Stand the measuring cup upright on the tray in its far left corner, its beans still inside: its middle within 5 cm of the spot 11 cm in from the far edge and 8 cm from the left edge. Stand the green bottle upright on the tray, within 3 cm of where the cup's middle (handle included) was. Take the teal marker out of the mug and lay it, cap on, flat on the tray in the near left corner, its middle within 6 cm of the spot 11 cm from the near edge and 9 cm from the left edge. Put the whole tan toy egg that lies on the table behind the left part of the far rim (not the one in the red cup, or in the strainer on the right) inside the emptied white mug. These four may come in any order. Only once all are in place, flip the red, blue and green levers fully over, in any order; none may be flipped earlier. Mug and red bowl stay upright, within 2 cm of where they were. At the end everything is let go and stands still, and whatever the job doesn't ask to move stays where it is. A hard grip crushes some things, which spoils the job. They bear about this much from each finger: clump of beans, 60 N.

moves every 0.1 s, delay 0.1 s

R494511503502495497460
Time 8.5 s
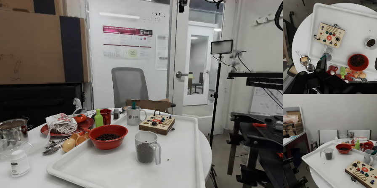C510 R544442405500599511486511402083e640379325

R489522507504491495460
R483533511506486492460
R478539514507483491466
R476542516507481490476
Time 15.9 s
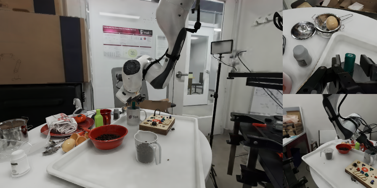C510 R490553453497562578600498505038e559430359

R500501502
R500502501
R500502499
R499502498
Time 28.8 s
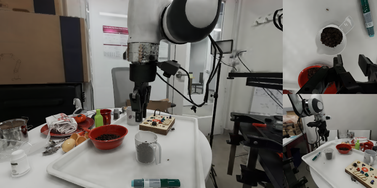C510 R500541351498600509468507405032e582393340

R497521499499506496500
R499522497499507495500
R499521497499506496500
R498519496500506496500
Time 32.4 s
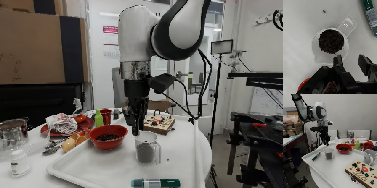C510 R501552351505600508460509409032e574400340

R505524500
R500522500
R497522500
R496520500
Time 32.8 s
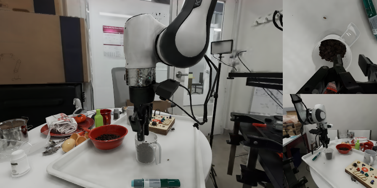C510 R504557351505600506460508409032e572402341

R494519500
R493515500
R492515500
R492515500
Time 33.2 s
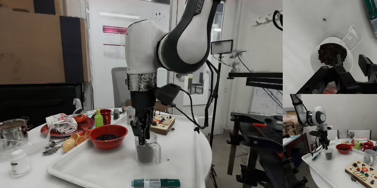C510 R505560351505600506461508408032e570403341

R492517500
R492516500
R491514500
R491511501502501502500
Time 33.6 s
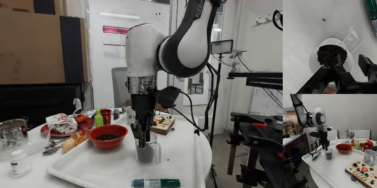C510 R505562351505600506461508408032e569404341

R491509501502501502500
R491508501502501502500
R492508500502501502500
R493507500
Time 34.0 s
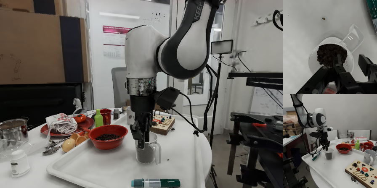C510 R504562351505600507461508408032e569405341

R496506499
R498503500
hold
hold
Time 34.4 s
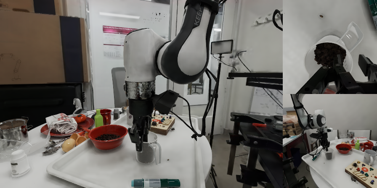C510 R503564351504600508460509409032e567407341

R500498501
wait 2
R501498500
R501498500
R501498500
R501498500
R501498500
R501498500
R501498500
R501498500
R501498500
R501498500
hold
R502499500
R502500499
R502500499
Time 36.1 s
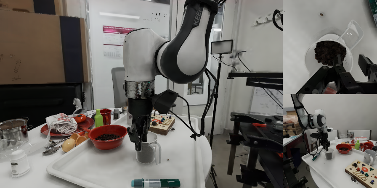C510 R502564351503600508460509409032e567407341

R503500499
R502500499500500500467
R502500499500500500467
R501500500500500500469
R500499500500500500479
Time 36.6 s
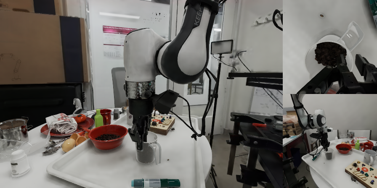C510 R503564351504600508460509409012e567407341

R500499500500500500488
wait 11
R499493500
R499485500
R487481495
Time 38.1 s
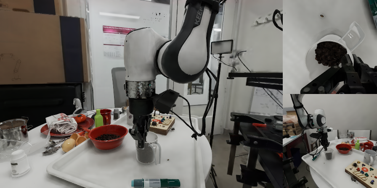C510 R503564351503600508460509409004e568406341

R477478491
R466483487
R458490484
R453497484
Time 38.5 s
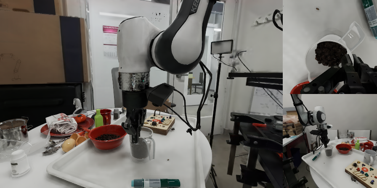C510 R495557348502600508461509409004e568405339

R451503484
R449509485
R447513485
R446515487
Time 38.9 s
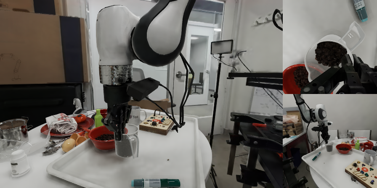C510 R483554344502600509461509409004e565408338

R445515489
R445515490
R449515492
R457515493
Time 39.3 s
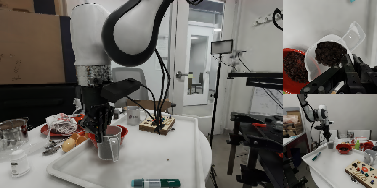C510 R471554342502600509460509409004e561414337

R464519493
R471521494
R475522494
R478521494
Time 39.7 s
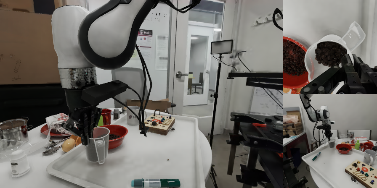C510 R461557341502600509459509409004e556422337

R481519494
R484516494
R488517495
R491518495
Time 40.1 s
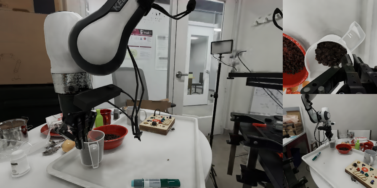C510 R458559341502600509459509409004e554426336

R493519495
R494518495
R495515495
R495512495
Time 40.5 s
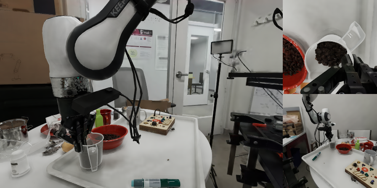C510 R458561341503600509459509409004e553428336

R495510496
R495509496
R495509496
R496509497
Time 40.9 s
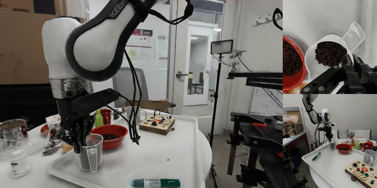C510 R457562340503600508460508409004e552429336

R497507499
R498504500
R499501501
hold
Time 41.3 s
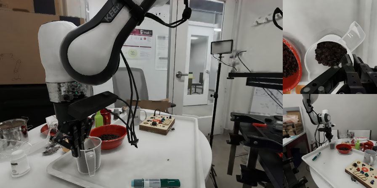C510 R456564339504600508460509409004e552431335

hold
hold
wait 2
R501500501500500500540
R501500501500500500540
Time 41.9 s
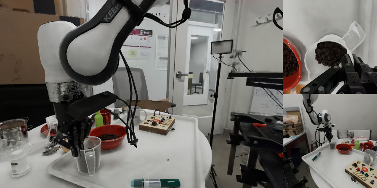C510 R456564340504600508460509409005e551431335

R501500500500500500540
R501500499500500500540
R500499499500500500537
R500499499500500500529
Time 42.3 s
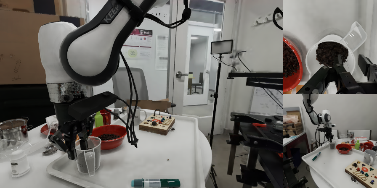C510 R456564340504600508460509409035e551431335

R500499499500500500520
R500499499500500500512
hold
hold
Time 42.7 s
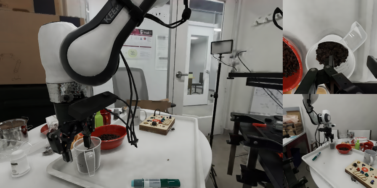C510 R456564340504600508460509409060e551431335

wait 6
R500486500
R500472500
R498467503500492501500
R498467507500484502500
R498475512500478502500
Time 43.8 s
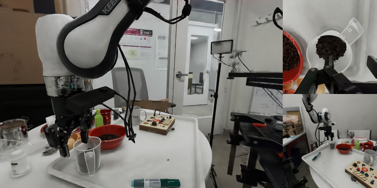C510 R453558340501600509465509407060e552429336

R499484517500474502500
R497491521501473503500
R494495522501472504500
R491497522501471505500
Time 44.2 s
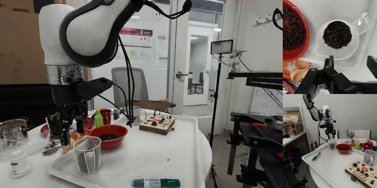C510 R451554345498600509490509401060e554426339

R490498520500471505500
R488499520500471505500
R487501519500471505500
R485504519500471506500
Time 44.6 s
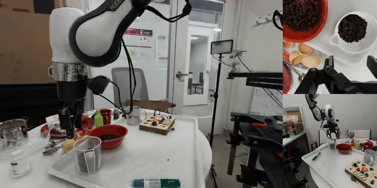C510 R449552351493599508515509401060e555426343

R483506519500471506500
R481507520500471506500
R479507520500471506500
R477506520500472507500
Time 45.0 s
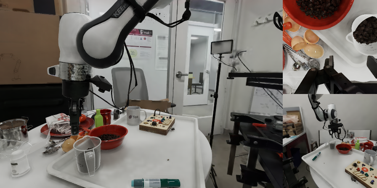C510 R446552357488599505545510411060e556429350

R476507520500472507500
R476507520500472507500
R476508520500471507500
R476509520500471507500
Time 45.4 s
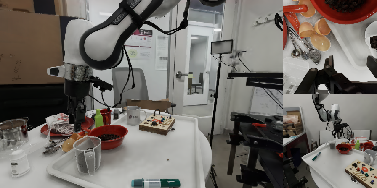C510 R443553362484599501565511425060e556433355

R476510521500472507500
R476511521500472507500
R477512521500472506500
R482510515500480505500
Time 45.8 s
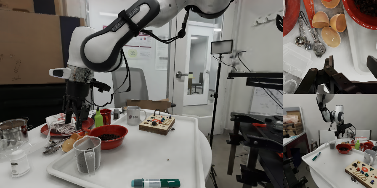C510 R437555368479598495585515449060e557440361

R484511514500482504500
R485511512500483504500
R486511511500483504500
R488509509500488503500
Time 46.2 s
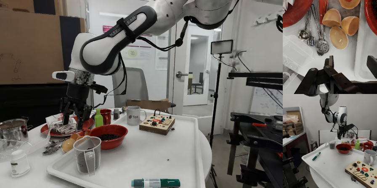C510 R435557370478597491591517463060e556446364

R490509508500489503500
R491509507501489503500
R491510506501488503500
R492511507501488503500
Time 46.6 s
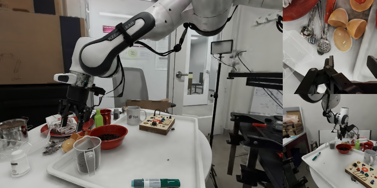C510 R434560371477597488595519476060e556451365

R493511507500489503500
R493508507500493503500
R494505506500496502500
R495503505
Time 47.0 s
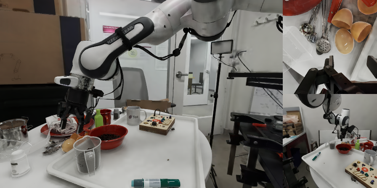C510 R433562372477596486596521484060e556454365

R495501504
R495501504
R496501504
R497501503
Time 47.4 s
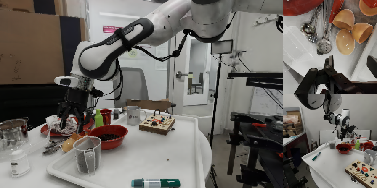C510 R432562373477596486597521484060e556455365

R498502502
hold
hold
hold
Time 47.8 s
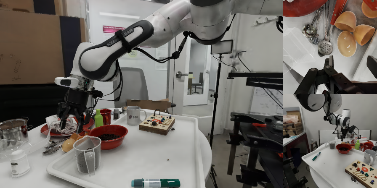C510 R432563373476596486596522485060e556457365

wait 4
R499509498
R498516496501500499500
R497519496
R495521496502500499500
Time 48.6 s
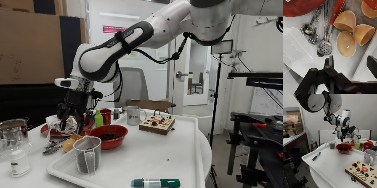C510 R432565372477596485597521485060e556459365

R494520497
R493517499
R493512500
R494510501
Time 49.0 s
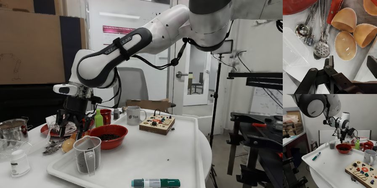C510 R431570371478596485597520485060e555464363

R494510502
R495508502
R495509501
R495510500
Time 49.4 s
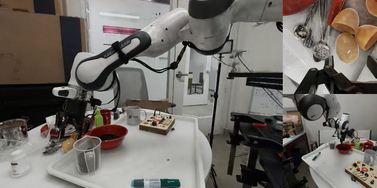C510 R431572371478596485597520485060e554467361

R495509500
R495507500
R495504501
R496502501
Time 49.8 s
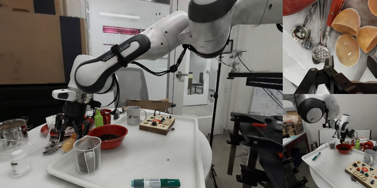C510 R430574371478596486597520485060e554469360

R497501501
R497501500
R497501499
R498500499
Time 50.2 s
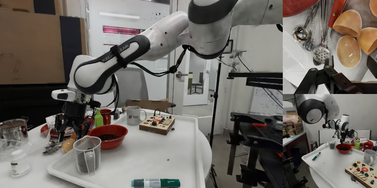C510 R430574371478597487597521486060e553470359

hold
hold
hold
hold
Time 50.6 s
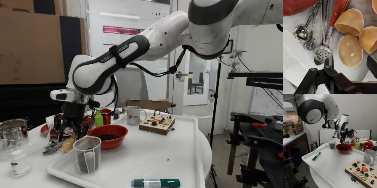C510 R429574371477597488597521486060e553470358

hold
hold
hold
R501500500500499500460
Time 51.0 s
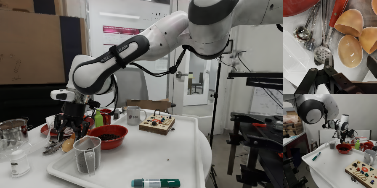C510 R429574371477597487597521485060e553470358

R501500499500499500460
R501500500500499500460
R501500500500500499460
R501500499500500499460
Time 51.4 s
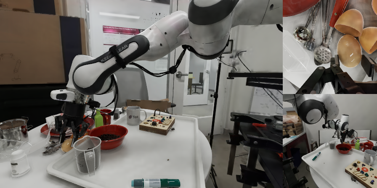C510 R429574371477597487597521485042e553470358

R501500499500500499460
R500500499500500500460
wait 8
R498494498
R495488496
R495474496
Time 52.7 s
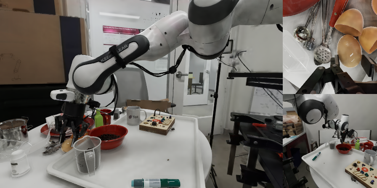C510 R429574371478597487597521486042e553470358

R494461497
R497450500500504498490
R502444502499507496490
R511445509499509495490
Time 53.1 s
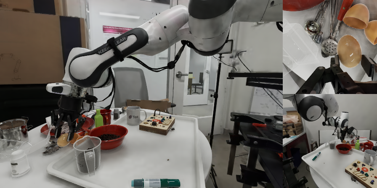C510 R426564370477596488596521484042e553464358

R518449516499509495490
R528458526499510495490
R536465532499510495490
R541472535499510494490
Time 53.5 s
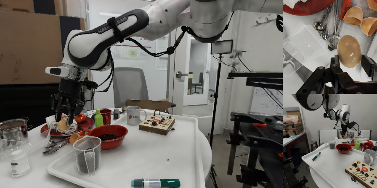C510 R428551375478597488595519477042e555454362

R544476536500510494490
R545480535500510495490
R545482535500510495490
R545485535500511495490
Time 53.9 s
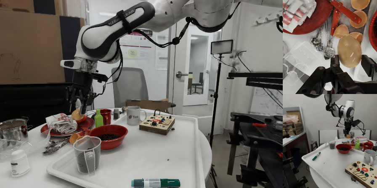C510 R436546385481597489594515470042e559445368

R544486535500511496490
R543488535500511496490
R542489535500510497490
R542490535501510497490
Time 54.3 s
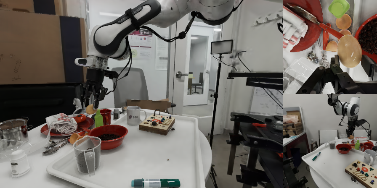C510 R447544396484598489592511461042e565438373

R542491535501510497490
R541492535501511497490
R540493535501511497490
R540494535501511497490
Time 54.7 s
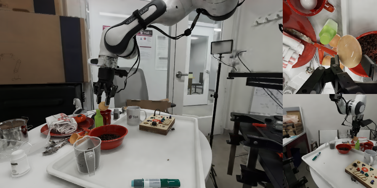C510 R458543409487599490588507453042e570433378

R540494535501511497490
R540495535500511498490
R539495534500511498490
R540496534500510497490
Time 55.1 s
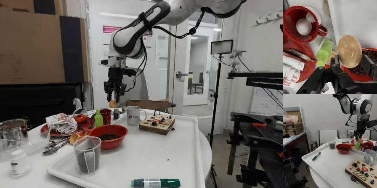C510 R468543420489599491583504445042e575431381

R539496534501510497490
R537496531501510497490
R534496527500509497490
R530496522500508497490
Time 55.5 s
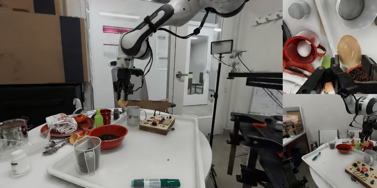C510 R477544431490599492579503438042e578430384

R523495513500506498490
R520495510500505498490
R518495508500505498490
R518495508500505498490
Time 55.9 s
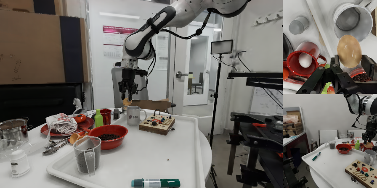C510 R481545435491599492576502435042e580430385

R518495508500505498490
R517494507500504498490
R516494507500504498490
R516494506500504498490
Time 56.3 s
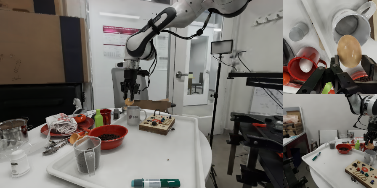C510 R484545438491599492575501434042e581430386

R516494507500504498490
R514494505500504498490
R511494503500503498490
R509494501501503498490
